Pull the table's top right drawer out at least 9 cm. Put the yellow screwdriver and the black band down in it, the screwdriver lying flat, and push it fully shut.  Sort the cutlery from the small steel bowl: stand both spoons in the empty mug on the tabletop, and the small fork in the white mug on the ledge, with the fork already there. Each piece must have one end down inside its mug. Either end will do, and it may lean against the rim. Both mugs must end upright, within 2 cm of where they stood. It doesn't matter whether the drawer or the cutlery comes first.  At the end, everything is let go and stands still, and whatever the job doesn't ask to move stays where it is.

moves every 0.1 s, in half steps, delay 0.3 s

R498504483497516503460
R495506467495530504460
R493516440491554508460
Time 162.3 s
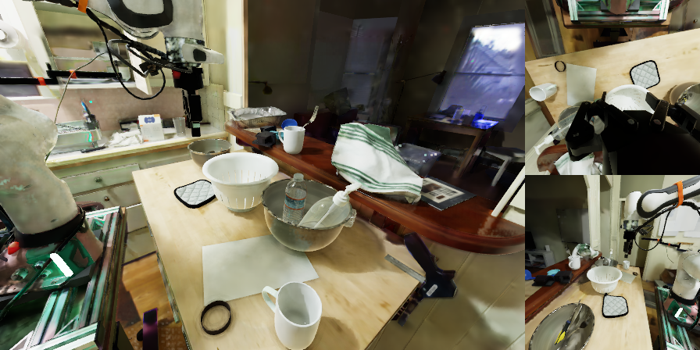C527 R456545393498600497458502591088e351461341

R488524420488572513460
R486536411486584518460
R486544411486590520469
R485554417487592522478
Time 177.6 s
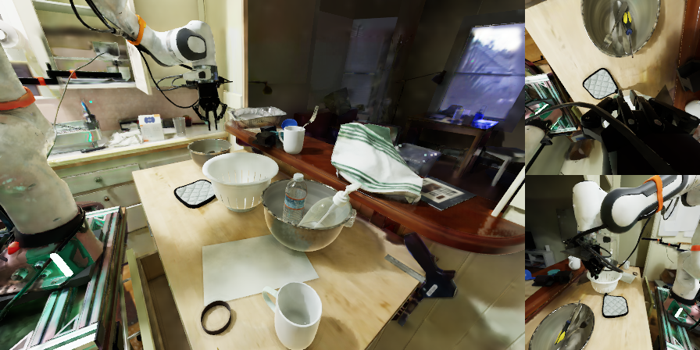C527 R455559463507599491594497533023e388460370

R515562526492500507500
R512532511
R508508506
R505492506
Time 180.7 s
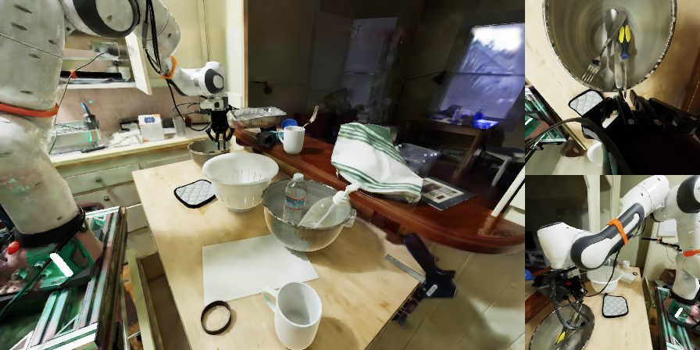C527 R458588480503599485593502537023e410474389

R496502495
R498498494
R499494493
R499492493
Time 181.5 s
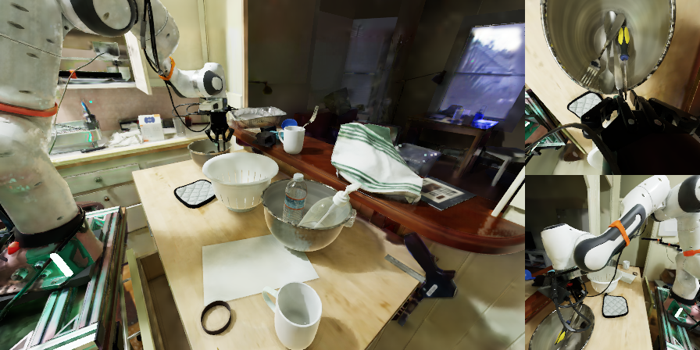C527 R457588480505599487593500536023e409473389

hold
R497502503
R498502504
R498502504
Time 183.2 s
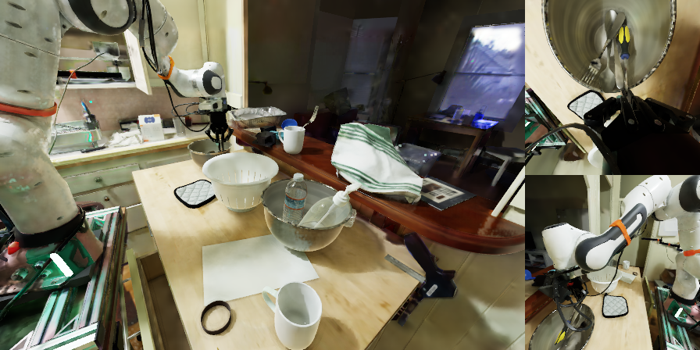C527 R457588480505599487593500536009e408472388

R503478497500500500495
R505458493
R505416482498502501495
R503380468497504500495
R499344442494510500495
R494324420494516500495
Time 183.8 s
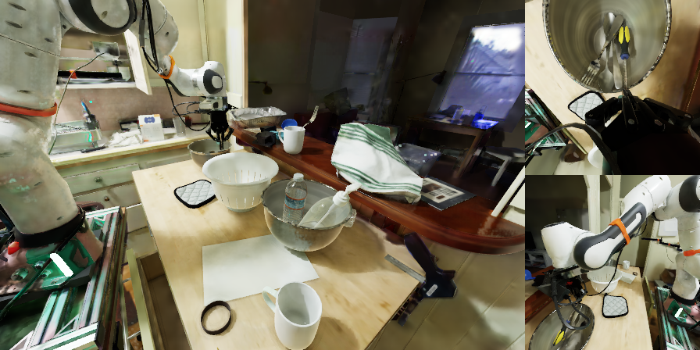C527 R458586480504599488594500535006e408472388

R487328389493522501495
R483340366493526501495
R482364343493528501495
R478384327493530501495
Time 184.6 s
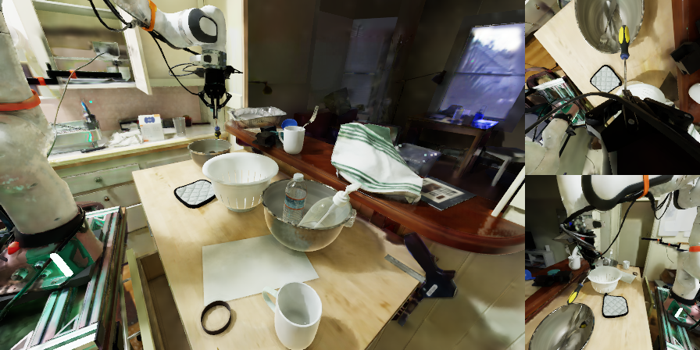C527 R458546456497598483599505511006e390460371

R464460292496530501495
R464468292497530503495
R461478292497532503495
R459486296498532504495
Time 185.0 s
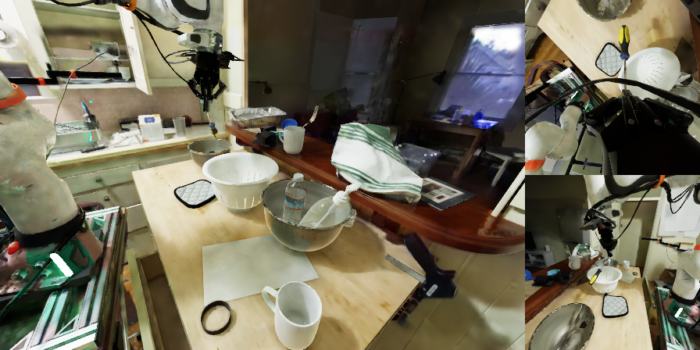C527 R456535429492598479600507494006e376457360

R458496297500530503495
R459502299500530503495
R462510296497530503495
R464516295494530502495
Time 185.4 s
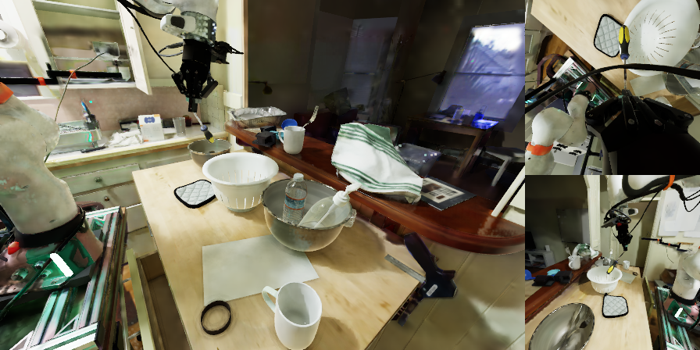C527 R453530400486597479597509476006e362457351

R463524298494528502495
R463532301495528504495
R461540305495528504495
R461546308497528505495
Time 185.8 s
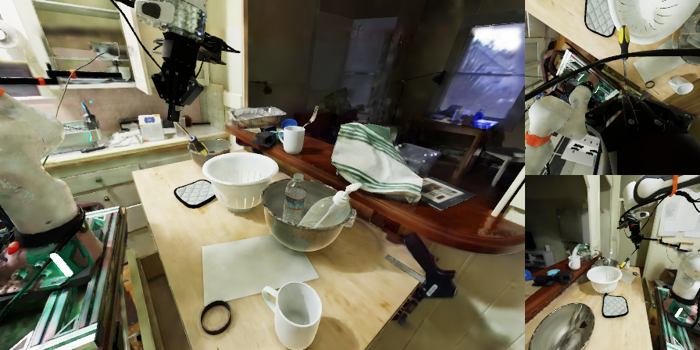C527 R451531372479596482591512459006e352460347

R462554312497528505495
R468562318498528504495
R472574322497526503495
R476584327498526504495
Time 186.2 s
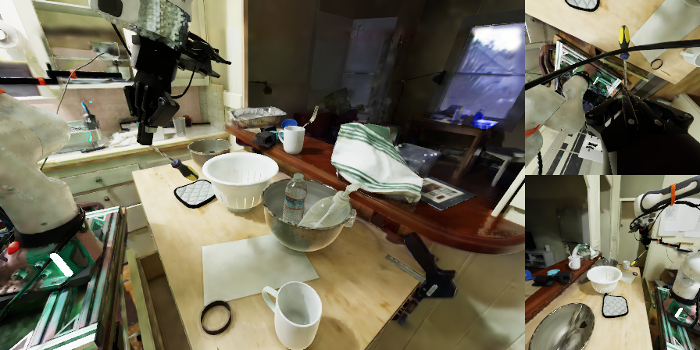C527 R447535343473595484582514444006e347462347

R479598334497526505495
R482610340498526507495
R483626350497524508495
R483638360498520510495
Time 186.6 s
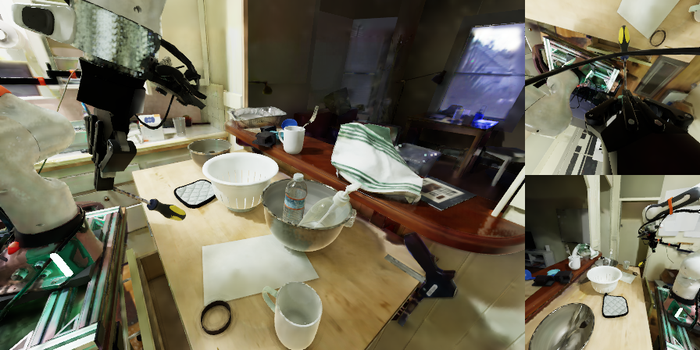C527 R443545316469594489570515431006e349461347

R485638386499512508495
R486636406498506507495
R489612433497498505495
R489592451498496504495
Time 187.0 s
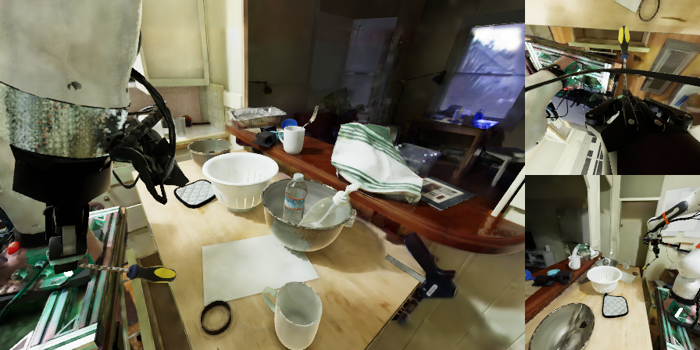C527 R441562295466594495558517420006e361458346

R491556471498494501495
R490530482498492501495
R491512489500492500495
R491504492499492498495
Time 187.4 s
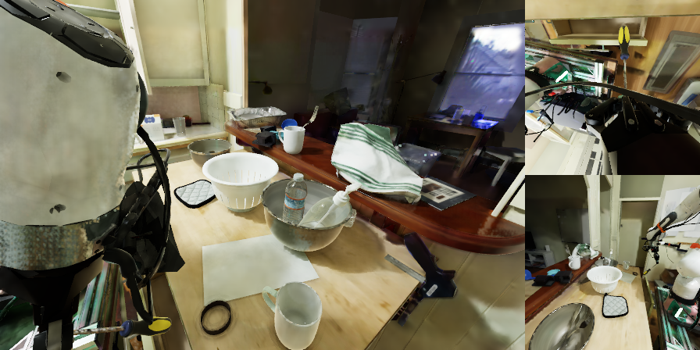C527 R441578285463593496555518418006e375457343

R491502492500494497495
R491502492499494498495
R490502495
R492502499
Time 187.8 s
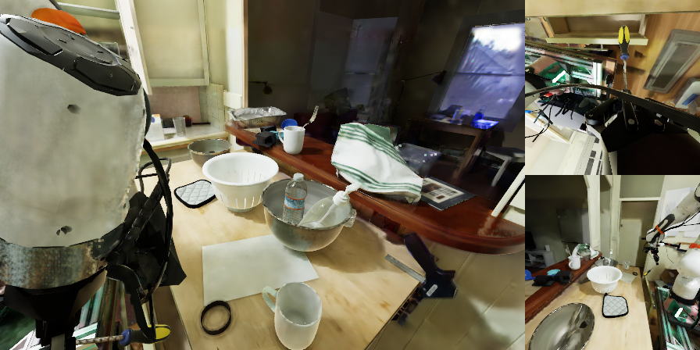C527 R441581284462592495555518418006e378457343

R494502502
R497500505
R498498504
R500496503
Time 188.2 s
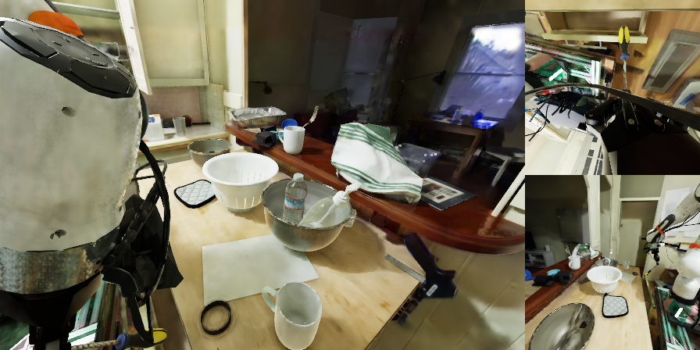C527 R440581283462592494556518419006e378457343

hold
hold
hold
hold
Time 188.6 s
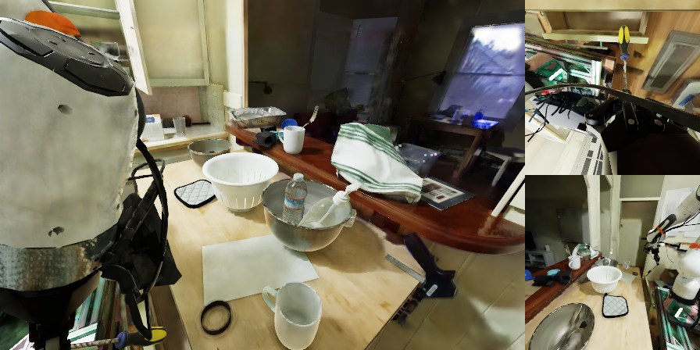C527 R440581283463593494557517420006e377457343

hold
R502520506
R505538512
R510568520
R515592529
R526606539
R534612545
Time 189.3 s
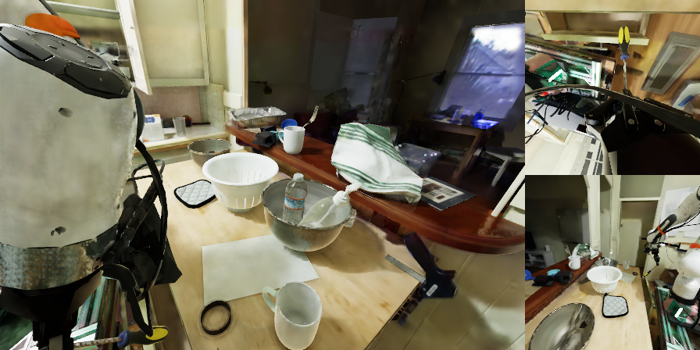C527 R440583284464593494558517420006e377457343

R542612551503506500495
R548610551504506499495
R549608553507508496495
R549604553509508492495
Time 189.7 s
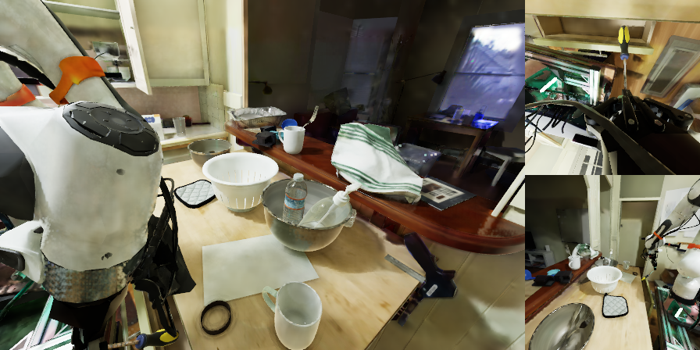C527 R442596289465593493559516421006e386458342

R552598553511508488495
R553594552514506485495
R549588550518508481495
R547586547520508477495
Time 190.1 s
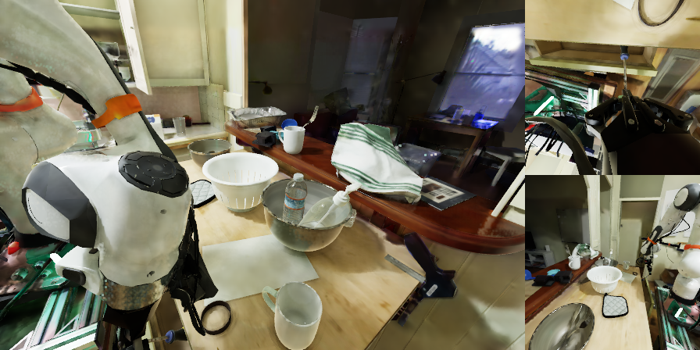C527 R449611297469595497558516420006e399461342

R535586536523508475495
R522586528525508470495
R513584521525508470495
R507580517523508472495
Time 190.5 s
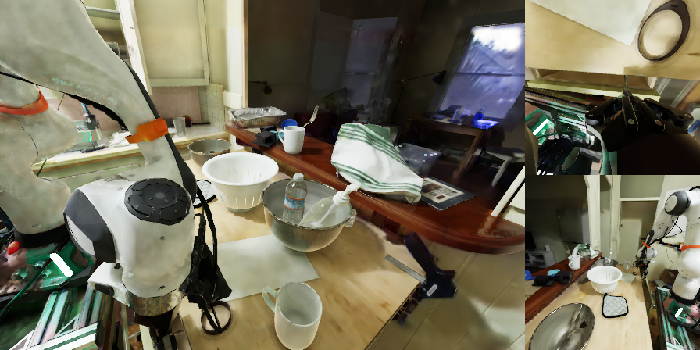C527 R457622305481598506558517420006e409465342

R507576517521508476495
R511572522520508477495
R520564523517506480495
R525556523517506483495
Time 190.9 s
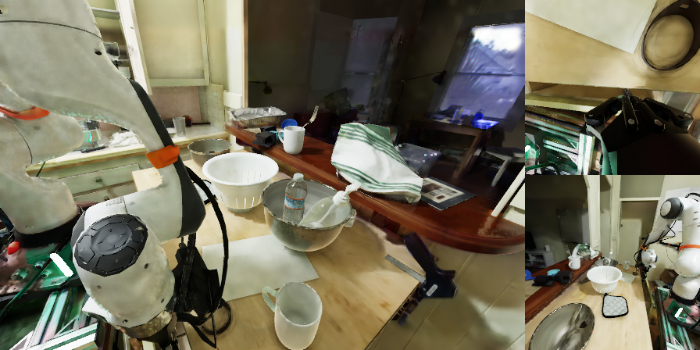C527 R459632309497598519558517420006e416469336

R527548519514506488495
R526540517512506489495
R523532514508506493495
R519524513506504495495
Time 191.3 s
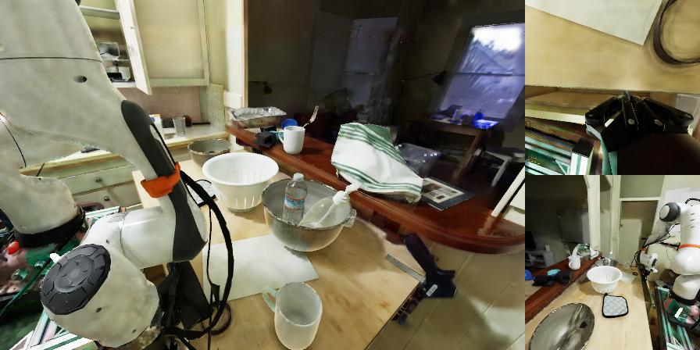C527 R459639311507596526558517421006e419473329

R516520510506504498495
R514518509504504499495
R512516508504506499495
R511516509504506499495
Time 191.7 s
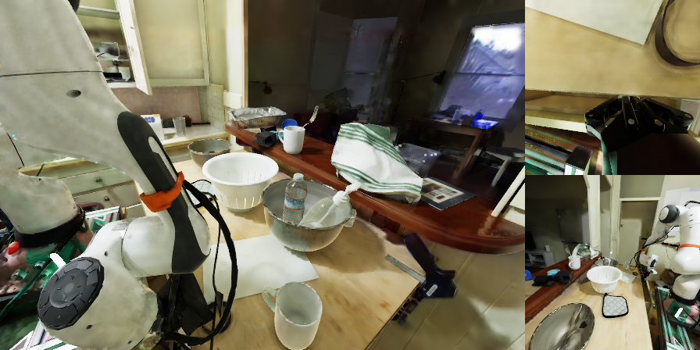C527 R460641312510595528559517421006e420476325

R509516508
R505512503
R503508500
hold
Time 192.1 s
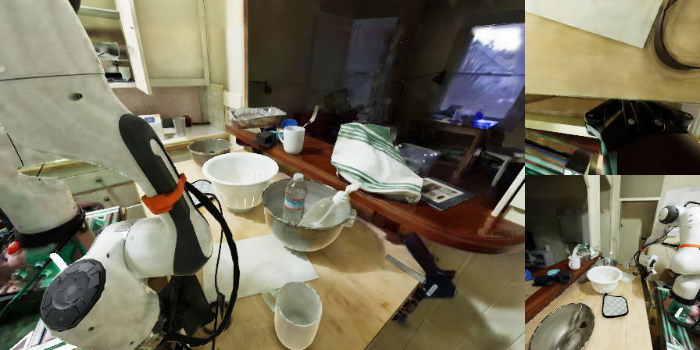C527 R461642313511595529558517420006e421476324

hold
R500496500
R498496501
R498496501
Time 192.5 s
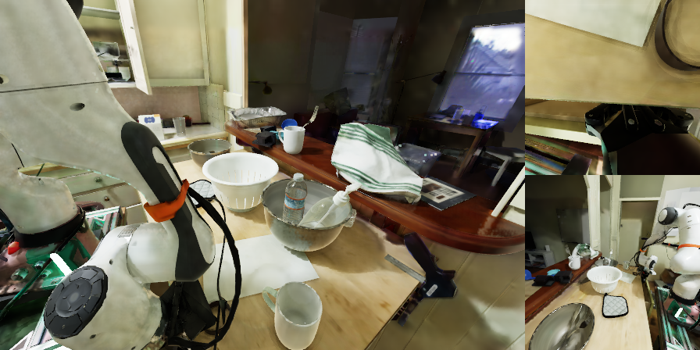C527 R462644313512595530557518420006e422478323

R498496501
R498496501
R498496501
R498496501
R498496501
R498496501
R498496501
R498496501
R498496501
R498496501
R498496501
R497496503500500500525
R497496503500500500525
R498498501500500500523
R498500501500500500514
R498502501501500502506
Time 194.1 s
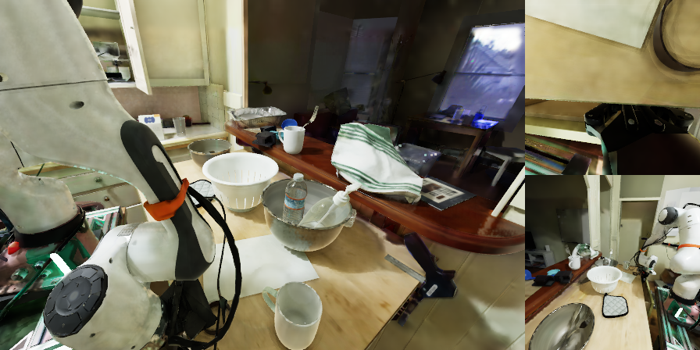C527 R462644313512595529557518420012e422478323

hold
hold
hold
R499484496500500500540
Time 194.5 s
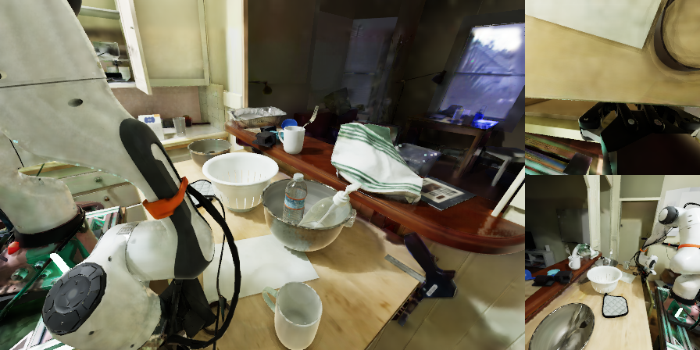C527 R462643313512595529557518420031e421477324

R496468490500500500540
R493434480501500502540
R489406472501500502535
R488378462501500502526
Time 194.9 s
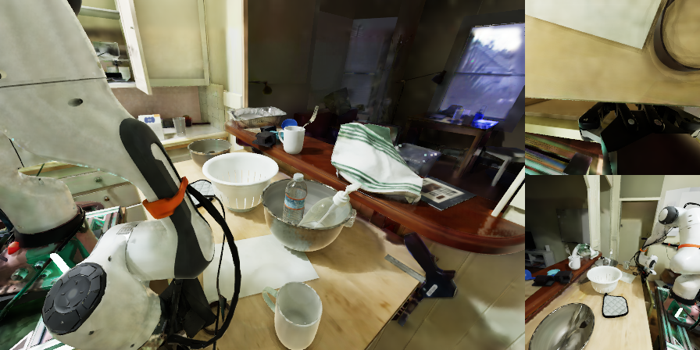C527 R462643313512595529557517420037e421476324

R486362457501500502517
R485350452501500502509
R486346448502502499500
R496356471511492479500
